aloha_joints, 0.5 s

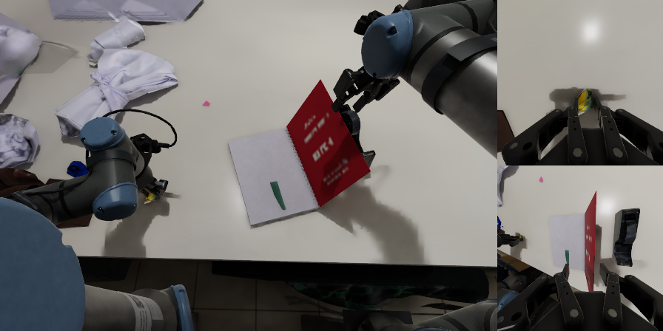R joints -74 -93 -99 -78 109 -1, 497 -214 266, -9 30 -95, 26 -91 -32, 59. L joints -70 -93 -141 -36 90 26, 372 297 15, 0 0 -100, -13 -99 0, 31. Camera 87 4 744, 47 1 -88, 2 -100 0
[-1.228, -1.623, -2.469, -0.623, 1.571, 0.453, 0.35, -1.285, -1.618, -1.735, -1.356, 1.894, -0.013, 0.67]

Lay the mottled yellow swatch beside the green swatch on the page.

[-1.386, -1.519, -2.336, -0.857, 1.573, 0.180, 0.00, -1.285, -1.618, -1.735, -1.356, 1.894, -0.013, 0.67]
